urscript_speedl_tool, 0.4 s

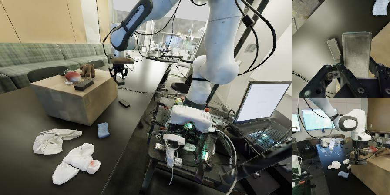R -170 296 675, 2 100 -2, -86 1 -50, 53. Camera 595, 8 53 85, 99 -15 0

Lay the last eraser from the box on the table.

speedl(in_tool([0.057, 0.010, 0.107, 0.01, 0.01, 0.04]), a=5)
rq_move(215)
